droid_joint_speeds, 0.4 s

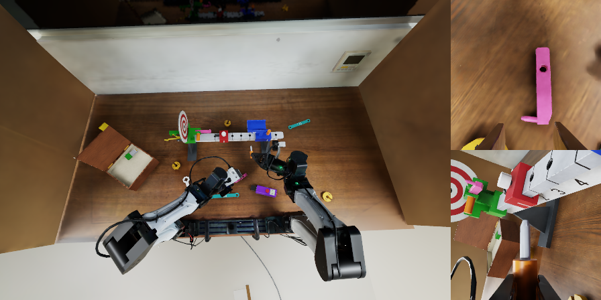R joints 3 67 18 26 -52 52, 284 -103 172, 54 81 -24, 19 -39 -90, 13. L joints -48 76 28 0 5 10, 205 -2 74, 38 -55 -75, -85 -53 -4, 30. Camera 40 22 909, 35 0 -94, -3 -100 -1

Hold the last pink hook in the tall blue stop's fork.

[-0.12, 0.37, 0.25, 0.23, -0.09, 0.46, 1.00, -0.02, 0.16, 0.00, 0.18, -0.01, -0.01, 0.69]
